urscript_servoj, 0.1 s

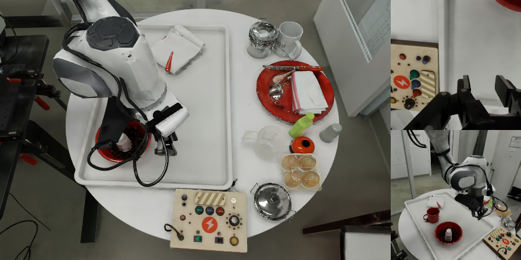R joints -4 37 -10 -119 11 166 -18, 600 -175 147, 17 -10 -98, 8 99 -9, 34. Camera 643 -440 741, 2 45 -89, 100 -7 -1
servoj([-0.0732, 0.6433, -0.1817, -2.0792, 0.1862, 2.8993, -0.3138])
rq_move(151)

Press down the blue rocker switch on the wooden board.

servoj([-0.1605, 0.7208, -0.1459, -1.9479, 0.1990, 2.8439, -0.3668])
rq_move(153)
